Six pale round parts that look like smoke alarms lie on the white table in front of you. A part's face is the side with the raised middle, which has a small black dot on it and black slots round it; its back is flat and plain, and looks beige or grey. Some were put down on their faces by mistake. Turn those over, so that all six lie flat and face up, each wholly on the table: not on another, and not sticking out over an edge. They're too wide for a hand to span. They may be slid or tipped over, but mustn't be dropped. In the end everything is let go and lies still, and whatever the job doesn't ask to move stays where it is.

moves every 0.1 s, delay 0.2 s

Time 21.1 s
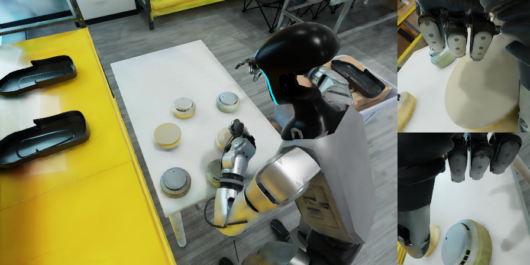C552 R549646433436555446558489419082e608621391 L533664370453584528550499587085e520639295

L493499505505503507500
L492499505505503507500
L490498506506503509500
L492498504504502506500e486490503
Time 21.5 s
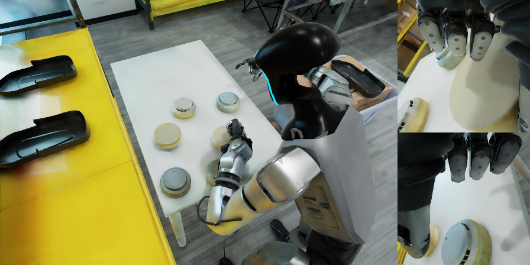C552 R549646433436555446558489419082e608621391 L530664372447577535554499584085e516636295

L492498504503501506500e484488505
L493499503503501505500
L495501503503502504500
L493499504504502506500
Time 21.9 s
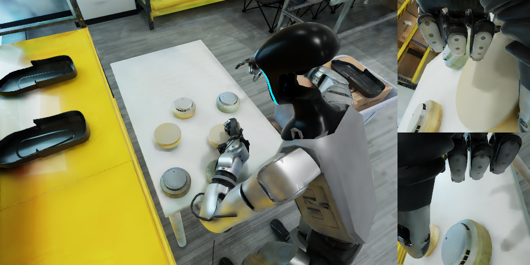C552 R549646433436555446558489419082e608621391 L527664373442571540556500583085e513633296

L493498504503501505479e491492504
L495497503502500503479e492493504
L497498501501500501482
L499498501501499499482
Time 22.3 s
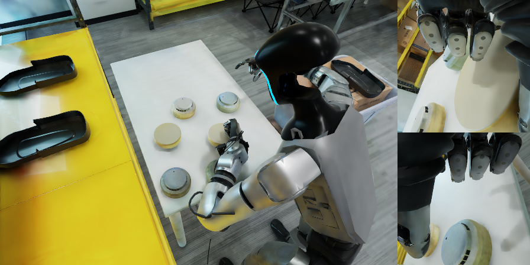C552 R549646433436555446558489419082e608621391 L526665374438566543558502581085e511632296

L497497501501499499482
L497497501
L498497501
L499497502
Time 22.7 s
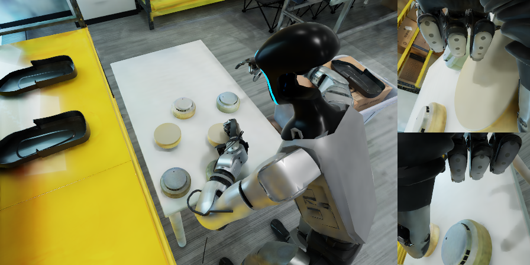C552 R549646433436555446558489419082e608621391 L526665374439567542558501581084e510632297

L499498501
hold
hold
hold
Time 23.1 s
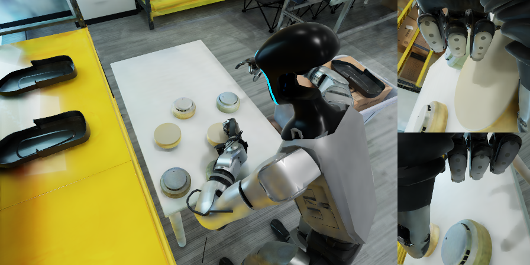C552 R549646433436555446558489419082e608621391 L525664374439567543558500582084e510631297

hold
L500491500499497494490
L499482500498494487490
L499480500496492481490
L500484500495492479490
L501490501495491478490
